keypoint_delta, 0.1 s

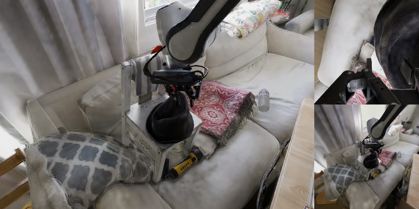R 83 473 507, 18 97 -13, -87 22 44, 51. Camera 842, -4 68 73, 100 6 0

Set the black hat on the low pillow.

R503545497491503499498500493
